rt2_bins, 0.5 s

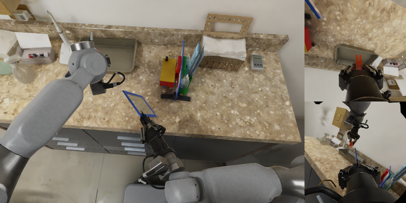R 430 84 188, 85 48 -23, 53 -71 47, 4. L 636 276 202, 61 21 -76, -32 95 1, 20. Camera 176 24 821, 43 3 -90, 8 -100 0

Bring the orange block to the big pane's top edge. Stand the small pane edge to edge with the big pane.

0 133 103 129 147 144 94 255 116 85 131 129 129 109 255
